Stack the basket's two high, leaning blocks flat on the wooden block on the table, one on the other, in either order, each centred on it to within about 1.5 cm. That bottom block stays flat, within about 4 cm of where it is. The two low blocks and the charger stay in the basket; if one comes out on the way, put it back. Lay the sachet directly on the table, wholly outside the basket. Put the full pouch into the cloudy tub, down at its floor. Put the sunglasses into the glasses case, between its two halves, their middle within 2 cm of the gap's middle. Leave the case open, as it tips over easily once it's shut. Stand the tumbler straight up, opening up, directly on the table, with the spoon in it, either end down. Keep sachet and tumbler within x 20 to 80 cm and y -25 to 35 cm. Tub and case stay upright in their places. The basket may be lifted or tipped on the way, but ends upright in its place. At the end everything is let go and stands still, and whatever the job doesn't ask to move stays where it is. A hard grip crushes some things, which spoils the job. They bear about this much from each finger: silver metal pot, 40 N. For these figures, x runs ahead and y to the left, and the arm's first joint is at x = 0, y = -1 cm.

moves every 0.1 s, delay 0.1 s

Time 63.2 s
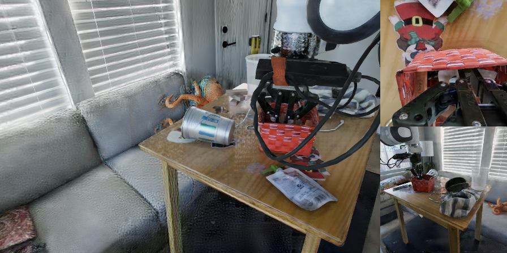C528 R549574372498600505407496535014e638468298

R492490495487498504490
R492490494487498505490
R492490494487497505490
R492490494487497505490
R491489494487497505490
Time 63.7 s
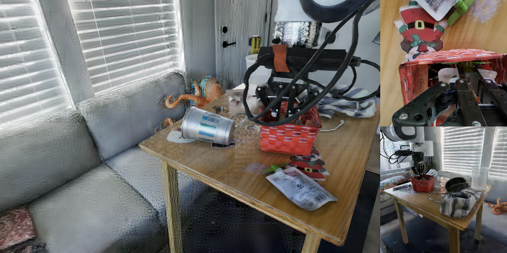C528 R549571372495600493407498536014e638467301

R491489494486498506490
R491488494486498506490
R491488495486498506490
R491487495486497506490
R491487496486497506490
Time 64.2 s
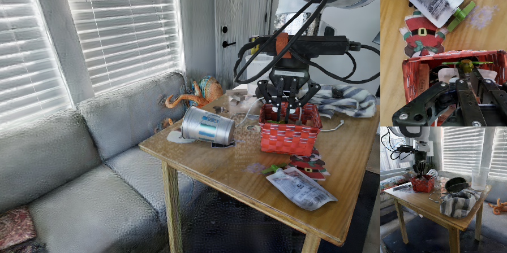C528 R549568372491598481407498537014e638466305

R491483496484497507490
R491480496483498507490
R491475497482498508490
R491472498482498508490
R491466500481498508490
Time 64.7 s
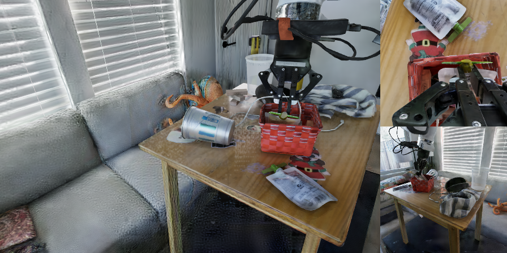C528 R549563371486592464407500536014e637466310

R491460501480498508490
R492451503479498509490
R492444506479499509490
R492437507483499508490
R492431507487499507490
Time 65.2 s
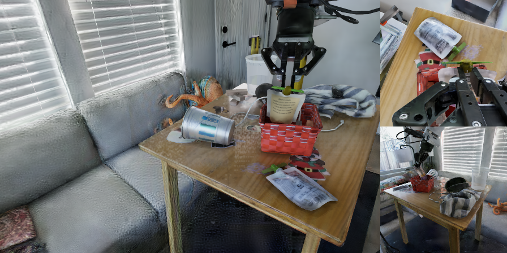C528 R549547370480581445407501536014e636466316

R493442518492503505490
R493454529494508504490
R494465538495512503490
R494477531495510502490
R495484534495511501490
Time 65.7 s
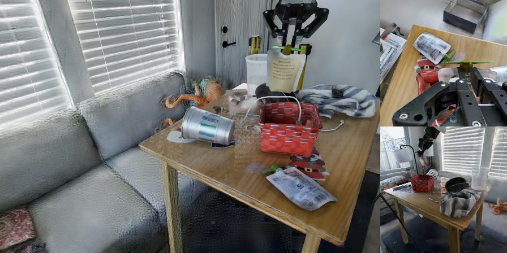C528 R549530379472577443410499543014e635466320

R494487538495513501490
R494487544495515502490
R493489537496513502490
R493491541497514502490
R492492544497515502490
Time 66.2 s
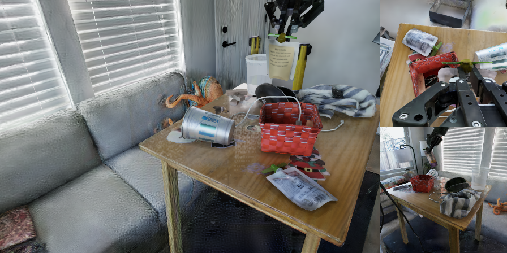C528 R551526392464576446417500555014e634467326

R492492550498517502490
R491493541498514503490
R492494543498515503490
R491494546498516503490
R492494551498517502490
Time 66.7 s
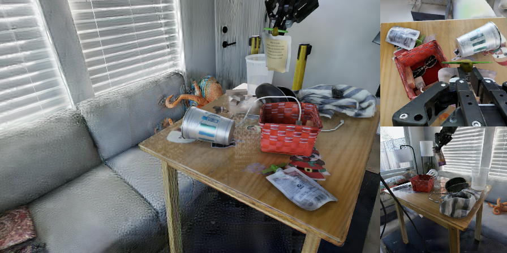C528 R552525406454575452427499569014e633467331

R492495542497514502490
R492495544497514502490
R492495547498516503490
R492495553498517503490
R492495544498514503490
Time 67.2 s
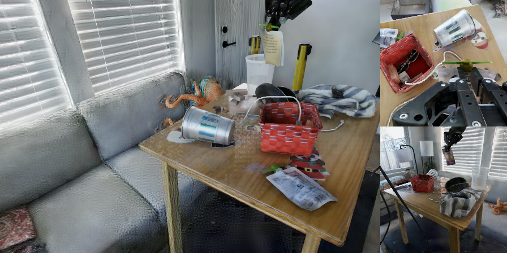C528 R552524421446575461441500581014e632469336

R493496545498514502490
R492496548498516502490
R493495553498518503490
R492495544498514503490
R493496545498514503490
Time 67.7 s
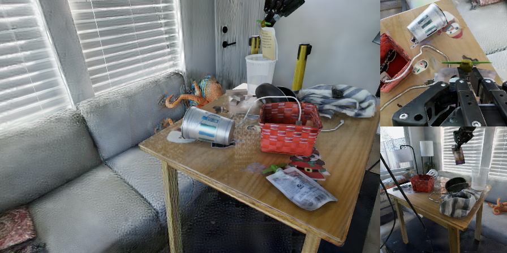C528 R553523436439574471456499590014e632471342

R493496548498515503490
R493495554498517503490
R493496545498514502490
R494497545498513502490
R493498545498511502490
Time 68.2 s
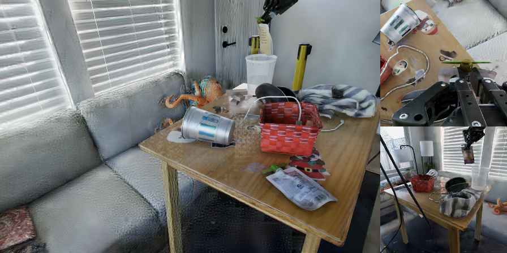C528 R554522451435574481472500596014e631473348

R493499545499511503490
R493499542499509503490
R493500534499508503490
R493500529499505503490
R492500525499504502490
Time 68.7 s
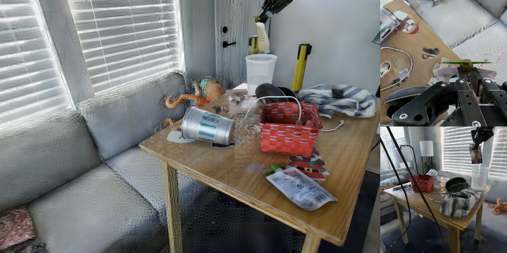C528 R555522463433573488482500598014e629476355

R492500523499503502490
R492500521498502502490
R492501519498502502490
R493501517498501502490
R493501515498501502490
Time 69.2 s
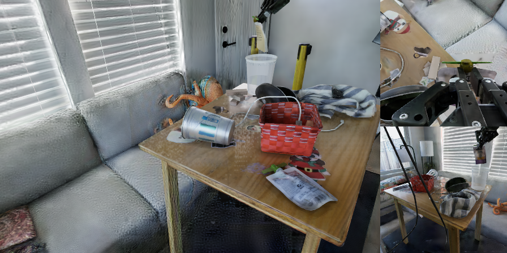C528 R555522469433573490484499599014e628479359

R493500512498500502490
R493499508497500502490
R493499505497500502490
R493499503497500502490
R492499503498500502490
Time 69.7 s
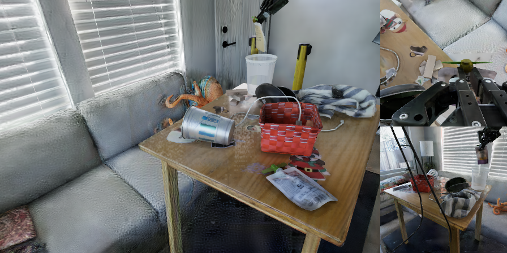C528 R555523472433573490484499599014e628481362

R492499502498500502490
R493500502
R495501502
R497501501
hold
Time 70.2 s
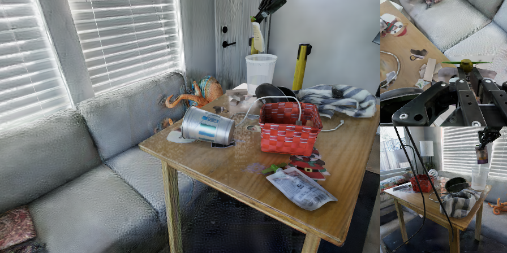C528 R554523473432572489484500599014e628482363

hold
hold
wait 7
R501511499
R502522499
R503536499
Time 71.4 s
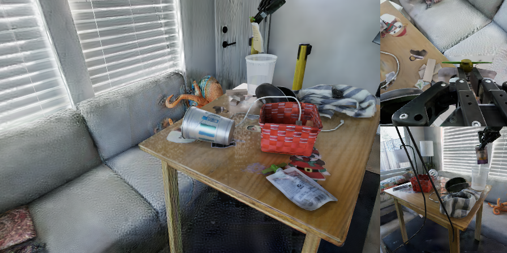C528 R553523473432572489484501599014e627483364

R503546501
R503542502
R502544502
R502545503503500501490
R501540503503500501490
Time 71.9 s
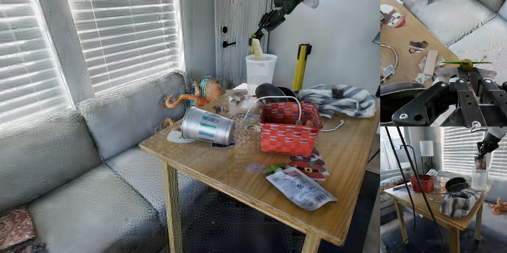C528 R555537472432572487485503599014e627483364

R501539503503500501490
R501535503504500501490
R500530502504499501490
R500527502504499501490
R499523502504499500490
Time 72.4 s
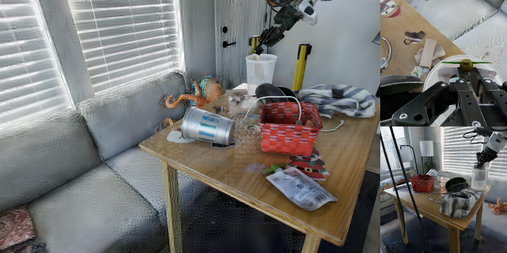C528 R556550472432572487485504599014e627483365

R499520503504500500490
R499514503504500500490
R499513502504499501490
R499512502504499501490
R499514503503499501490
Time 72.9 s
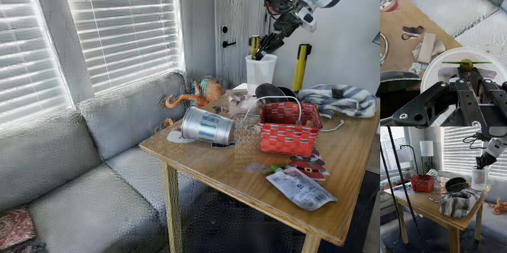C528 R556555472432572487485503599014e626484365

R499515503503499500490
R499514504503499500490
R499512504504499500490
R499509504504499500490
R499506503504500501490
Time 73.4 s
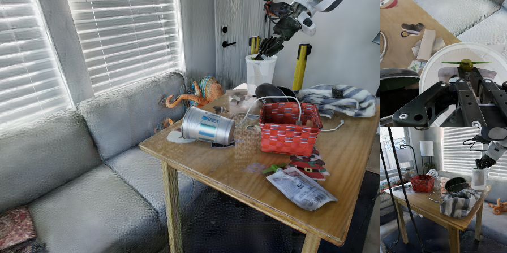C528 R556558472432572487485504599014e626484366

R499505503504500501490
R499505502504499501490
R499505502504499500490
R499504501
R498502500
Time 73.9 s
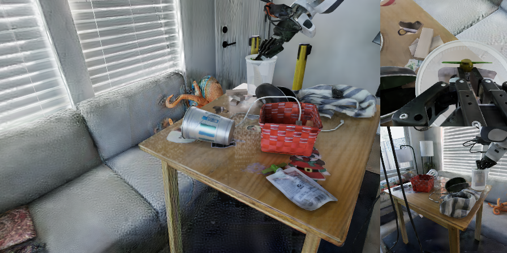C528 R556559473432572488485502599014e626485366

hold
R499499499
R500498499
R501498499
R501498499
R501498499
R501499499
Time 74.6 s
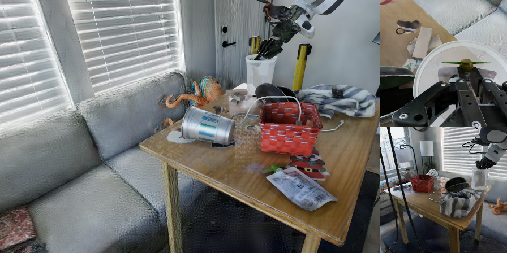C528 R555560473432572489484500599014e626484366

hold
hold
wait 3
R501500500500500500518
R501500500500500500518
R501500500500500500518
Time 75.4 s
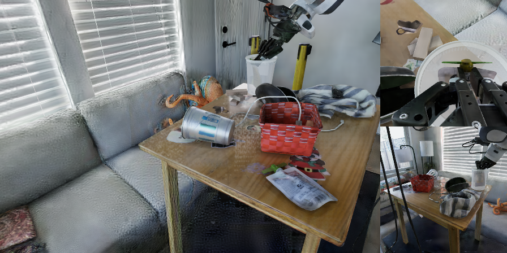C528 R556560473431572489485500599018e626484366

R500500500499500500510
hold
hold
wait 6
R504489500
R507477501
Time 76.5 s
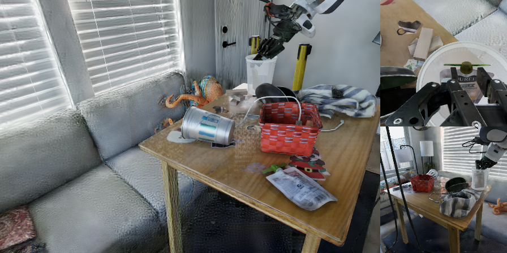C528 R556559473431572489484500599032e626484365

R513458500501497499500
R517442498502495498500
R515450489503488495500
R511464481504482493500
R505482477505477492500
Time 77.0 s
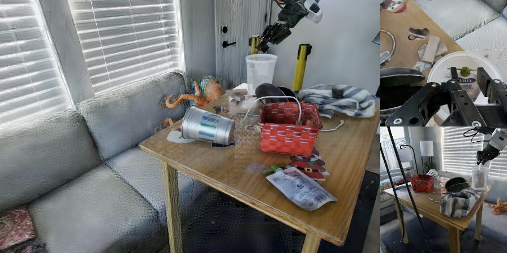C528 R559545471432572484478500597032e628483364

R501494477506474491500
R499500478506473492500
R497502479507473492500
R497502480507472492500
R498501480507472492500
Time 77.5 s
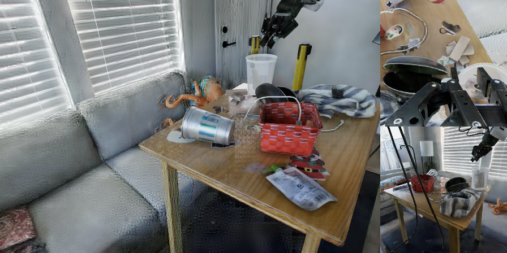C528 R560542459446578469450499587032e627483365

R498500481508471493500
R498500481508471493500
R498500481508471494500
R498501480508472494500
R498501480509472495500
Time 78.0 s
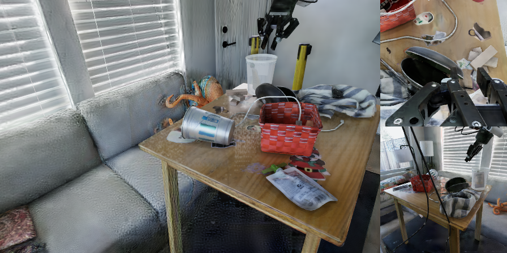C528 R559542449464584459424499565032e624484365

R499501480509471496500
R500500478509471496505
R501498476509471496505
R501497475509471497500
R502497473509471497500
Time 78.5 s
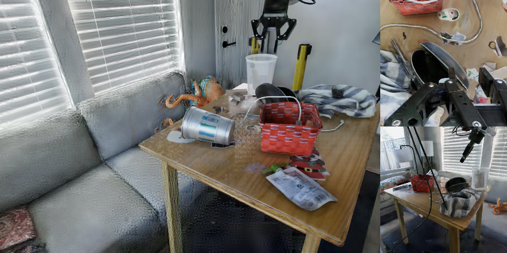C528 R558543441481588457407498537037e621484363

R503499471509471498500
R504500470509471498500
R504500471509471499500
R503501472510471500500
R502502474510471501500
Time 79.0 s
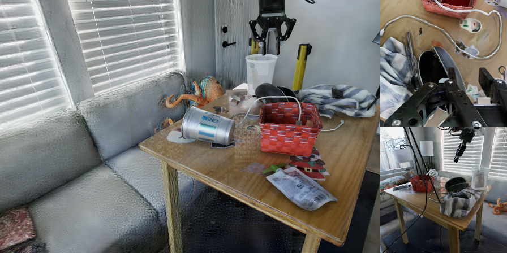C528 R557543431497592460400499504037e619480356

R502503474510471502500
R502503474510471502500
R503503474509470502500
R503503474509470502500
R503503474509470503500
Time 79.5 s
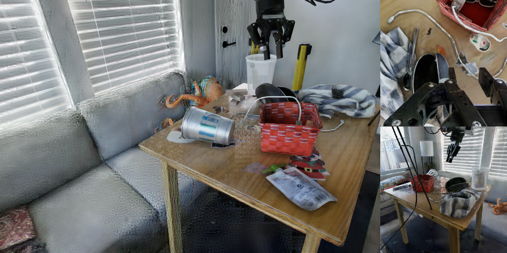C528 R556544420508594467405497470036e621474347

R502503475509470503500
R503503475509470504500
R503503475508470504500
R503503476508470504500
R503503476508470504500
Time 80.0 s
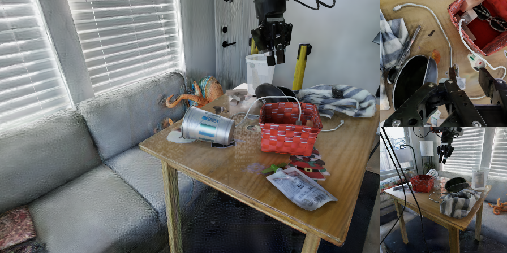C528 R555545410514596476420496440036e624470336

R502504476508470505500
R502505476508470505505
R502506477507469505505
R503507477507469504507
R502507477507469504500
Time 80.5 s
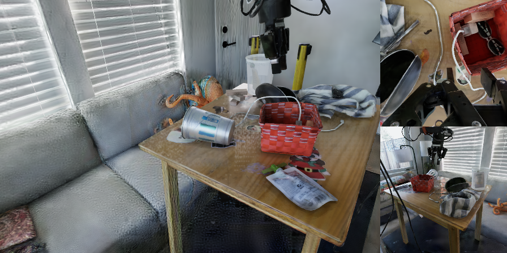C528 R555547399516597484445496417042e628467326

R501509477507469505500
R501510477506469505500
R501512478506469505500
R501513478506470505500
R500515478505470505500
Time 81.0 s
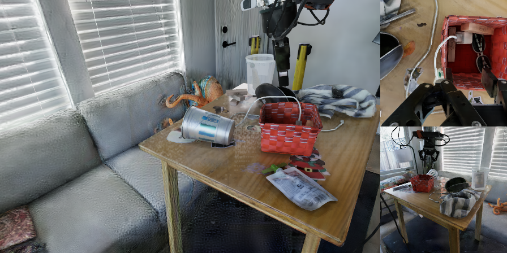C528 R554552389516598492477496403044e633466317

R500514479505471505500
R500510485504477504500
R500508488504480504500
R499506491504482504500
R498505493504483504500
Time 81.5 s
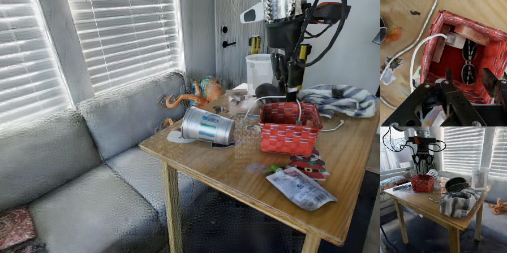C528 R554558381515599497503496400044e637466311

R497504494503484504500
R497502496503487504500
R497501496503488504500
R496501496503488504500
R496501496503488505500
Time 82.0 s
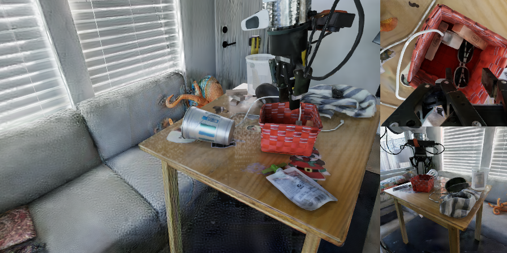C528 R554561377514599499516496401044e639466309

R496500496503489505500
R496498498503491504500
R496497500503493504500
R496496502503494504500
R495495503503495504500
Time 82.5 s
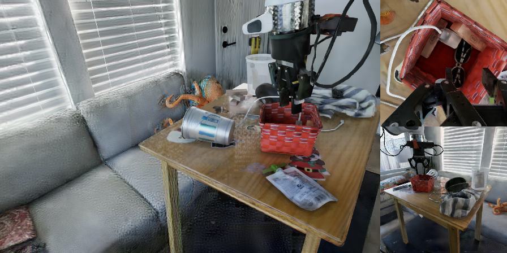C528 R555563375514599500523497403044e640466308

R496495503502495504500
R495495503502496504500
R497496502502497503500
R498497501501498502500
hold
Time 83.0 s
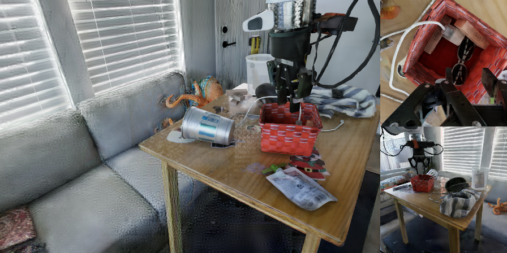C528 R553562376511599502526499404044e641466307

hold
hold
hold
hold
hold
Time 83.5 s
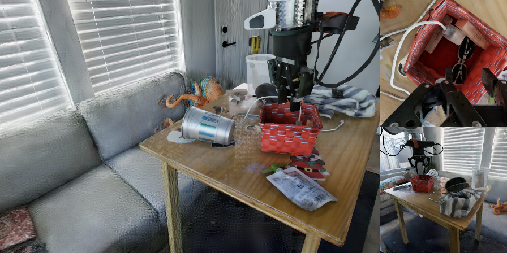C528 R554561376510599503527500404044e642466307

hold
R501505500496501501500
R504509501493502502500
R507517501486503504500
R508522502482503506500
R508523502481503506500
R507522502482503505500
R503516500487503503500
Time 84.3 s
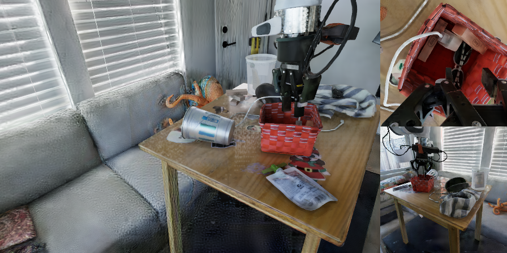C528 R557567377504599487525486404044e641466311

R501512498490502502500
R499508496493501501500
R499506496495501501500
R499505496497500500500
R500506497
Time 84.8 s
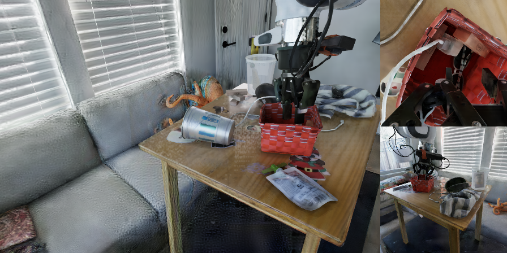C528 R558572377502598478523478405044e639466314

R500509496
R499513496
R498519495
R497522494
R496523493
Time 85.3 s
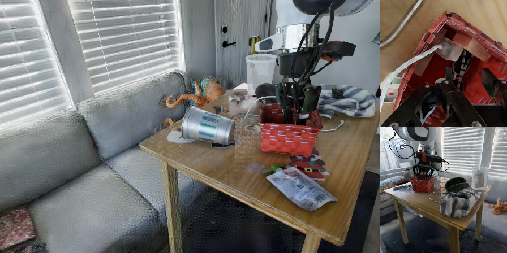C528 R559575376502597477524477405044e639466315

R496518493
R496515494
R495512494
R495511495
R495511494
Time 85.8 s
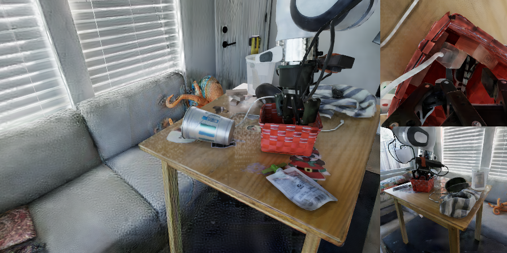C528 R559581375502597477523477406044e637466316

R496511494
R496512494
R496509495
R496506496
R496504497
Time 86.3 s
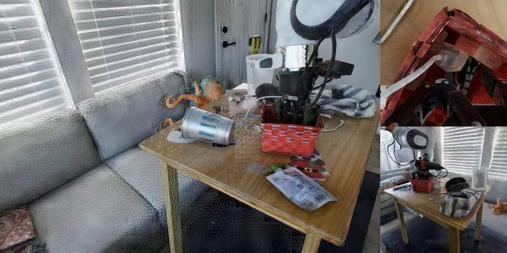C528 R559585374502597477524477406044e637466317

R496503497
R497502498
R498501499
hold
hold
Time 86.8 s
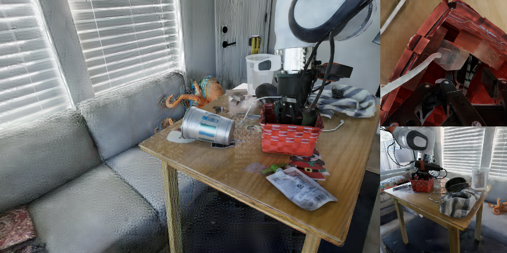C528 R558586373502597476524476406044e636466317

hold
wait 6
R499500501
R499500502501501501500
R499500503503501501491
R499501503504501502491
